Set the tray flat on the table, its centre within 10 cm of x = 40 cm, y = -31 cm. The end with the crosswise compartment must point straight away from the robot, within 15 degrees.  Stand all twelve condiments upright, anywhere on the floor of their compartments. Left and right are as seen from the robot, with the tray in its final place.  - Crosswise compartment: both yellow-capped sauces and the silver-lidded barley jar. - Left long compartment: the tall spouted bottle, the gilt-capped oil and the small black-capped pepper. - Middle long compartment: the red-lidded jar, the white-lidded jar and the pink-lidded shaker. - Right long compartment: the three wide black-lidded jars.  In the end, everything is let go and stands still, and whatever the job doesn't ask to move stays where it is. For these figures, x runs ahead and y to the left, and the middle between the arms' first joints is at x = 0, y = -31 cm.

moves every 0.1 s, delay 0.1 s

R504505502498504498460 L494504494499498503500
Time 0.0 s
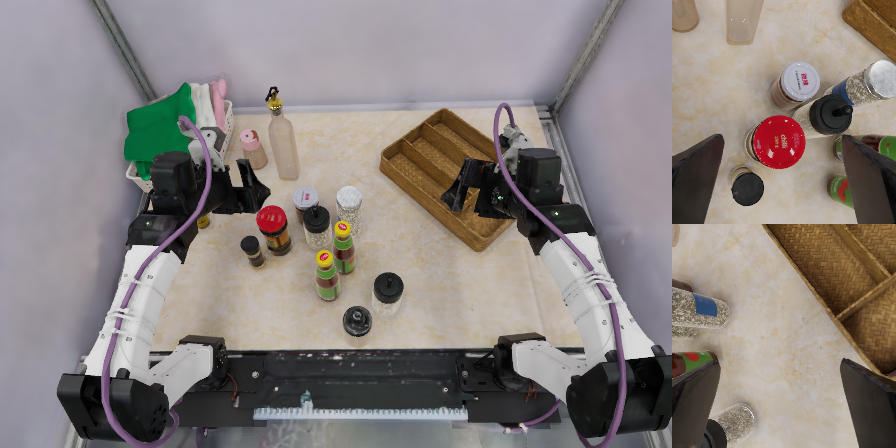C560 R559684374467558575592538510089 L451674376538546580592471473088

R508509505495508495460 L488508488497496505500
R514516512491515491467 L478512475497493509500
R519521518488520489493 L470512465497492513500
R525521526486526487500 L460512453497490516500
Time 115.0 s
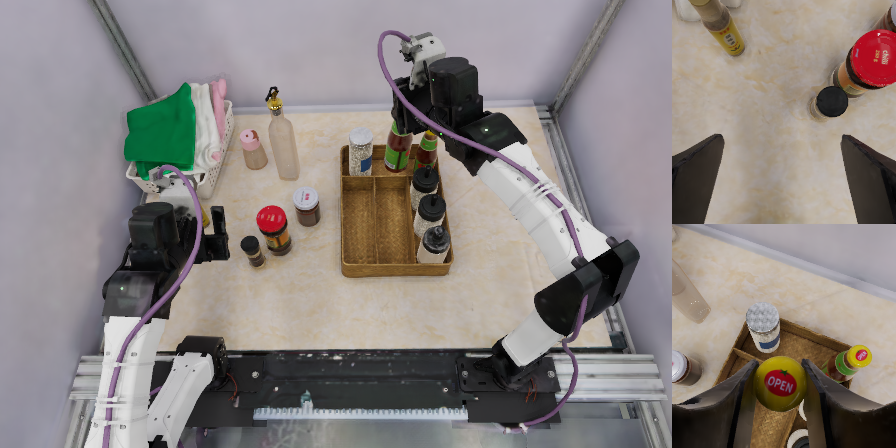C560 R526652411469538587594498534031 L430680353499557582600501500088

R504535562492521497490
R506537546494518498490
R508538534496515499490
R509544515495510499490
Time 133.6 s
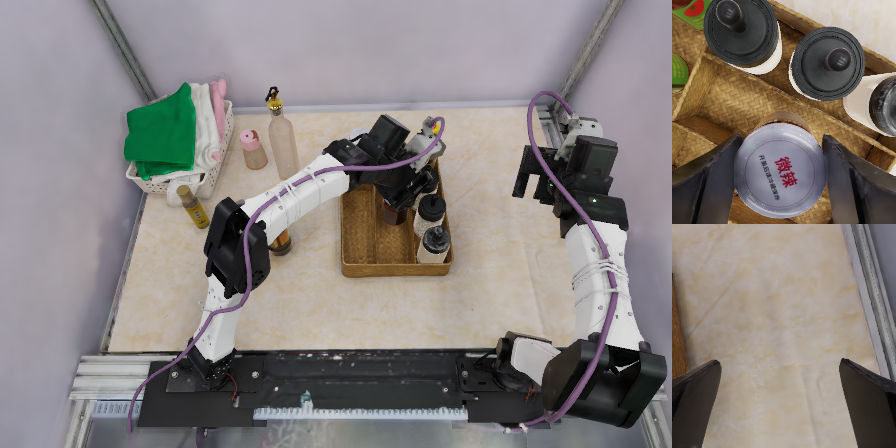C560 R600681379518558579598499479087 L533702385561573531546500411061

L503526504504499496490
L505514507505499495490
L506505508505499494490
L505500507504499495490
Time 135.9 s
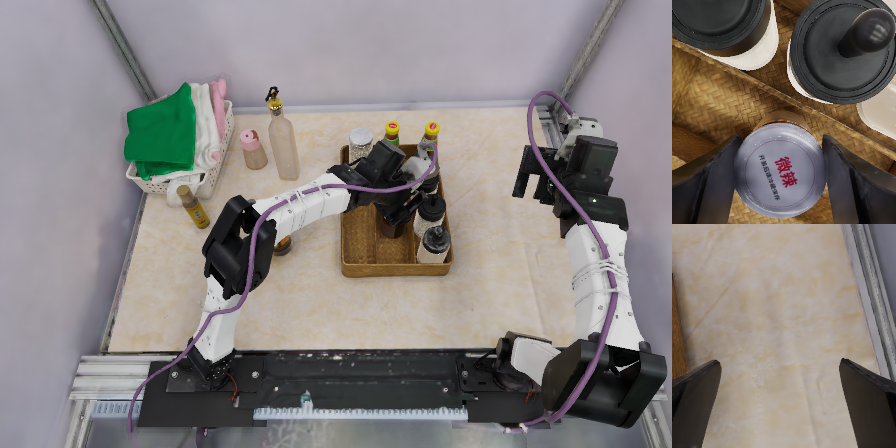C560 R600681379518558579598499479087 L534713385562571533546501411061

hold
L499501501499499500529
L499501501499499500529
L499501500499499500527
L498506499
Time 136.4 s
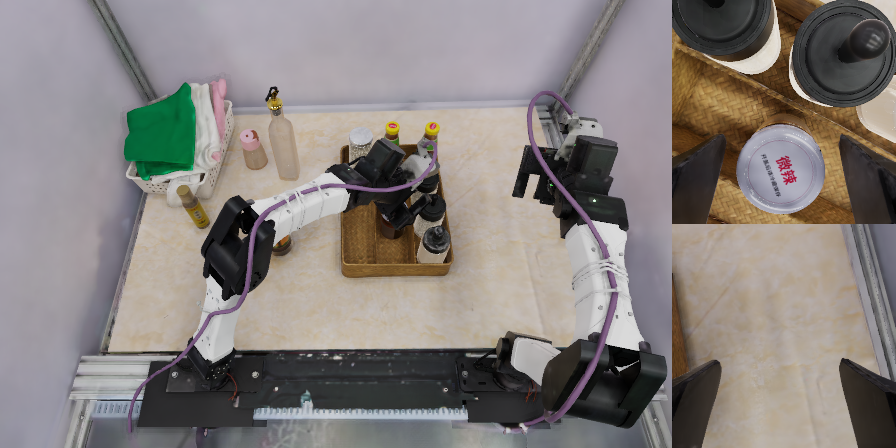C560 R600681379518558579598499479087 L534709386564568535546502411088

L497514497497500503500
L496518497496500504500
L496517496496500504500
L495509495496500505500
L494501493495500506500
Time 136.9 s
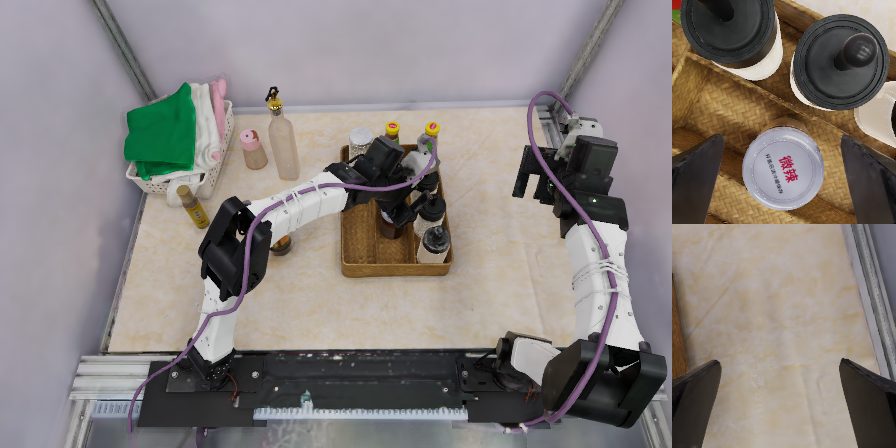C560 R600681379518558579598499479087 L534709386564568535547501412088

L487487494496498505500
L482474497498496503500
L465465498501490500500
L451452497504486496500
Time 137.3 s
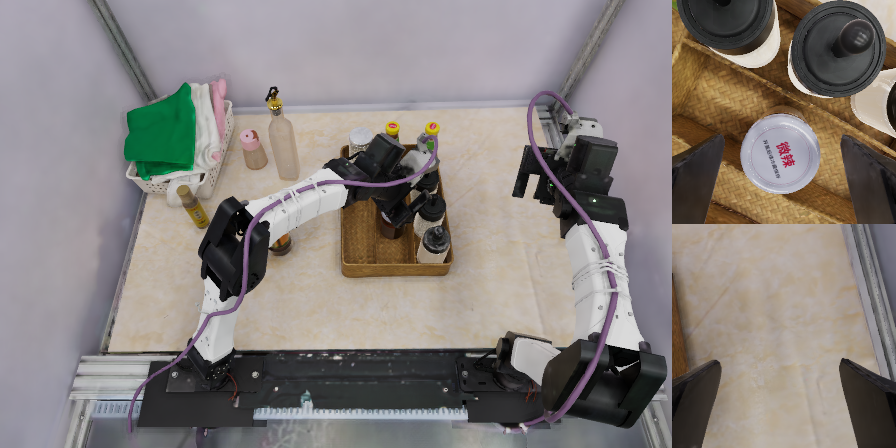C560 R600681379518558579598499479087 L531707384561572533548500412088

L431446497506482494500
L421450496506480494500
L417465493504480496500
L416480490501482498500
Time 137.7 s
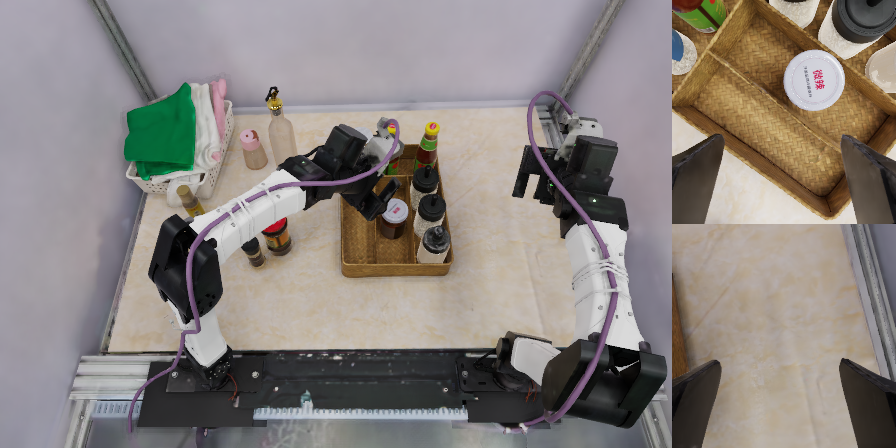C560 R600681379518558579598499479087 L509690382557566548564501423088

L417490490500482498500
L417494490500482498500
L420498493503478498500
L423501497506476497500
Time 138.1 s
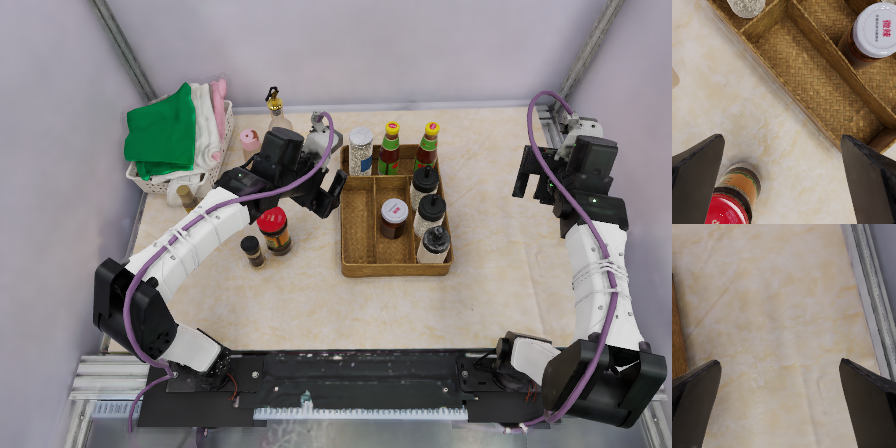C560 R600681379518558579598499479087 L482685381548562562579501438088

L436511499506474497500
L446518502507473497500
L466523503505479498500
L479525502503485499500
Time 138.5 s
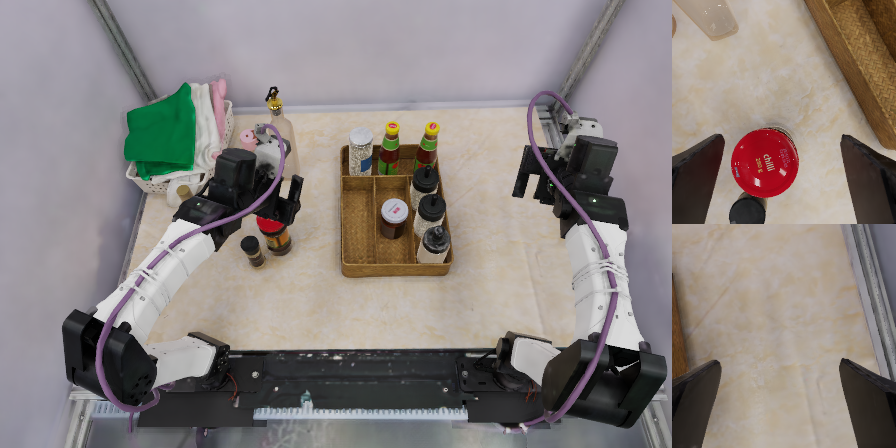C560 R600681379518558579598499479087 L463690378532559574591501460088

L490515505502492499500
L495506506503495499500
L497500506503497499500
L497500505503498499500
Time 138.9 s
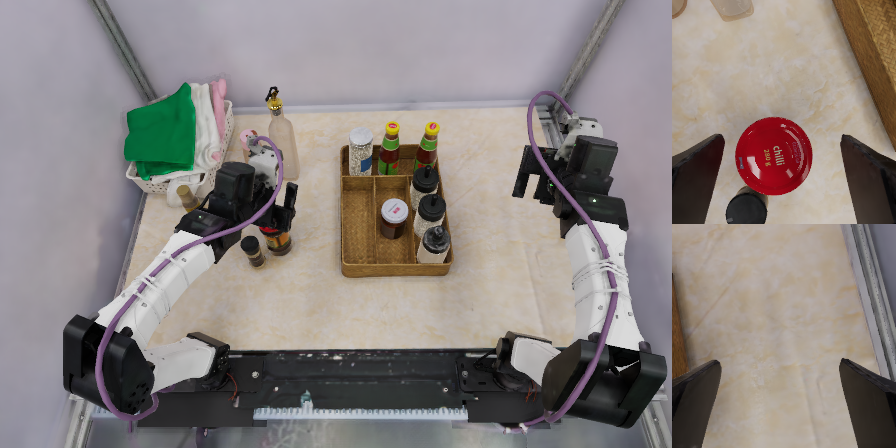C560 R600681379518558579598499479087 L462693379529559576593500464088

L497502503
L497503503
L498502502
L499500502
